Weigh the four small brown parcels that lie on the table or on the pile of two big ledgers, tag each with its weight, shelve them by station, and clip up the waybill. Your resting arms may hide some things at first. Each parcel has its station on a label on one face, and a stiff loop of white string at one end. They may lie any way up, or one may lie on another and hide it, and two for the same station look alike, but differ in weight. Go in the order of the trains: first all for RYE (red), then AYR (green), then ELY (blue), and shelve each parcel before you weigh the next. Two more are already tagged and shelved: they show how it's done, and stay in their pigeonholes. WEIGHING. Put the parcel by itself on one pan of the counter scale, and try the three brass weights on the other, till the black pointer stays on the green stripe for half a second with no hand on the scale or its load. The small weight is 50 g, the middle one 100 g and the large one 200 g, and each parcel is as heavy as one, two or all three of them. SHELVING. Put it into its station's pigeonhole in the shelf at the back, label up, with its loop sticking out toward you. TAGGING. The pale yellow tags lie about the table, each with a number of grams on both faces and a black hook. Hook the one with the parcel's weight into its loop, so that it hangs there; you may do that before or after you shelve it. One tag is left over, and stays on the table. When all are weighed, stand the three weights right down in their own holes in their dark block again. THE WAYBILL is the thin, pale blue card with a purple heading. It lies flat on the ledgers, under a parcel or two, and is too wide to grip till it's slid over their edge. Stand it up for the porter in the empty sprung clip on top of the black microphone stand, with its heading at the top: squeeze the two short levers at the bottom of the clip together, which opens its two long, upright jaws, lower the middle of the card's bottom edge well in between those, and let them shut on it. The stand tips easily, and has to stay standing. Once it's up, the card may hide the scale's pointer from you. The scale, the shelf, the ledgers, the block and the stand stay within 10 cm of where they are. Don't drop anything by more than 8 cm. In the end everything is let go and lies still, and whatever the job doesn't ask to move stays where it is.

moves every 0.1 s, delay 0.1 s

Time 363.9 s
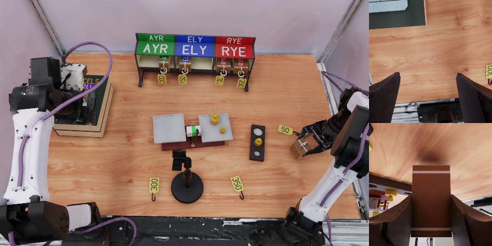C560 R598728356464593490542507409046 L422681359507586551599499487074

R480491475486504511490
R483491476487503509490
R486491479488502507490
R490491484491501505490
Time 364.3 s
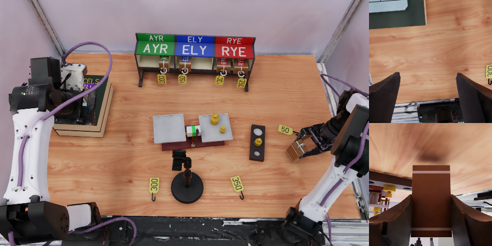C560 R595728353458590487539504408046 L422681359507586551599499487074

R493493488493500504490
R496495491495499502490
R498497494497499501490
R499499497
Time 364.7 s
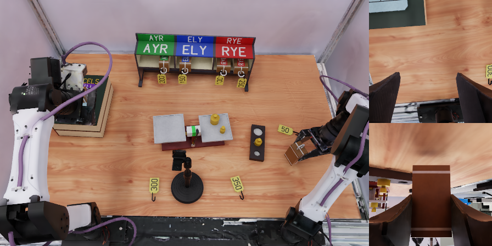C560 R593726350454587482538500407046 L422681359507586551599499487074

hold
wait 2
R502511501
R503520502
R502523501
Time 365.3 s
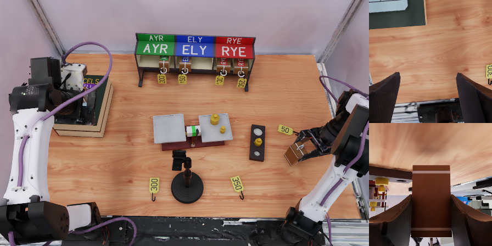C560 R592726349454586480538499407046 L422681359507586551599499487074

R502522501501499499490
R503515503503499498490
R504509505503499498490
R504506505503499498490
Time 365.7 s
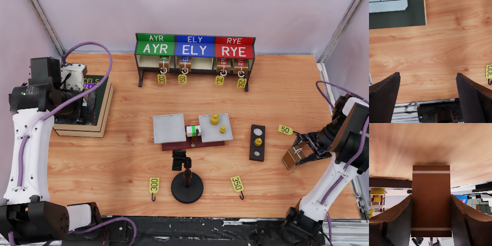C560 R592731348452585478538497407046 L422681359507586551599499487074

R504505505503499498490
R504504505503499498522
R504504505503499498522
R504504505503499498519
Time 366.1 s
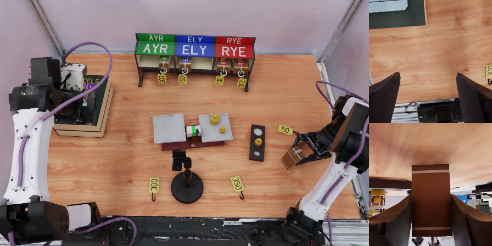C560 R592731348452585478538497407056 L422681359507586551599499487074

R504505504503499497500
R504505504503499497500
R504504504503499497500
R504504503502499498500
